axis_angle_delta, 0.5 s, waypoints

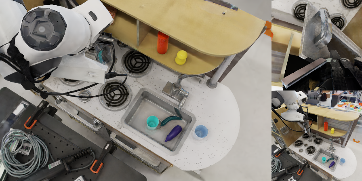R 562 55 395, 43 19 -88, -42 91 -1, 1. Camera 287 -270 1078, 29 19 -94, 56 -83 0

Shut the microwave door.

position: 7.6 -1.3 -0.4; rotation: 0.10 -0.16 -0.98 12.8; gripper: 0.1
